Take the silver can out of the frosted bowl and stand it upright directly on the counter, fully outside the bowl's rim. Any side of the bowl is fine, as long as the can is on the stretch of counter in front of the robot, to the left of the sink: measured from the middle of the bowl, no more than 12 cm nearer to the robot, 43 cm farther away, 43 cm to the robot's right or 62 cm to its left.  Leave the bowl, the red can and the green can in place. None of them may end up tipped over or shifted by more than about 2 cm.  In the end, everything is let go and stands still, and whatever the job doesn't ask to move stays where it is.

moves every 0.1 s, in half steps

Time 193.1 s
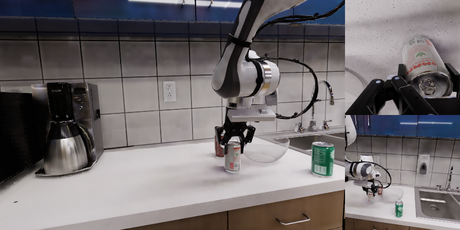C506 R554557405497599516400498492058e573419308

R499500516
R500500515
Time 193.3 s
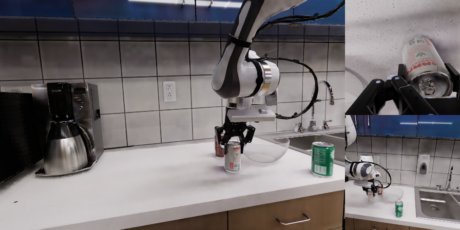C506 R554557405497599516400498492058e573419308

R500500515
R500500515
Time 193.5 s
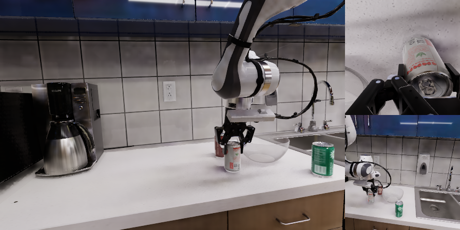C506 R554557406497599517400499493058e573419308

R500500513
R501500511
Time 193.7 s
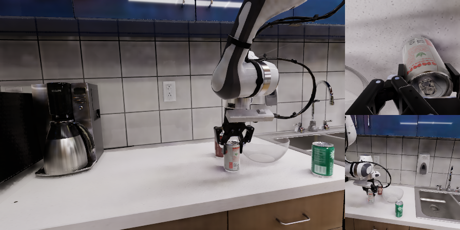C506 R553557406498599517400499493058e573420308

R502500507
R503500503
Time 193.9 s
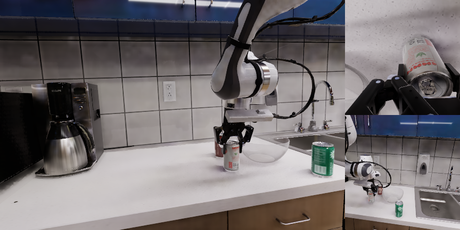C506 R553557407498598517400499493058e573420309

hold
hold
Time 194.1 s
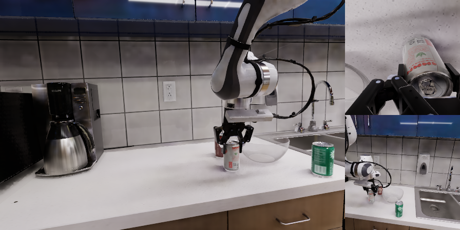C506 R553557407498598517400499493058e573420309

hold
hold
R501500496500498500529
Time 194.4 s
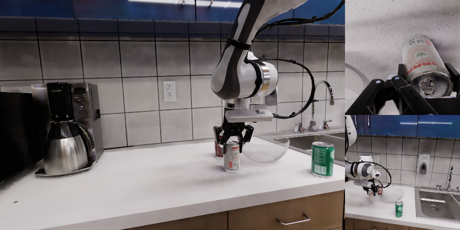C506 R553557407498598517400499493058e573420309

R501498496500498500529
R501498496500498500529
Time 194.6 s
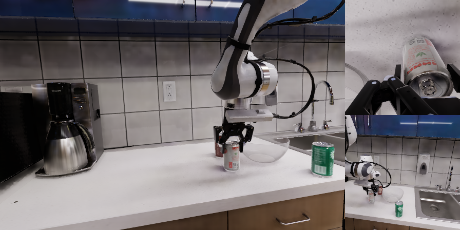C506 R553557407498598517400499493065e573420309

R501496496500498500521
R502474492500498500512
